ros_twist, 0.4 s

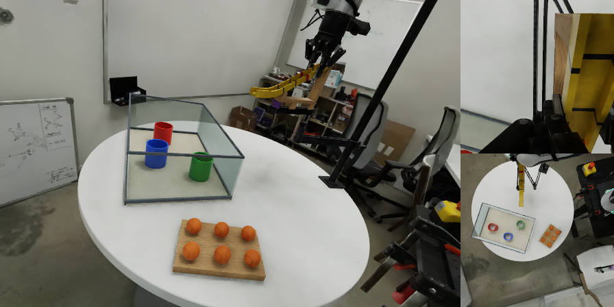R 572 -317 368, 5 -3 -100, -96 29 -5, 29. Camera 342 450 397, 45 -78 -44, -77 -58 25

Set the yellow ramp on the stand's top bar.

twist: {linear: {x: 0.000, y: -0.001, z: 0.000}, angular: {x: 0.00, y: -0.01, z: 0.00}}
gripper: {position: 0.000}
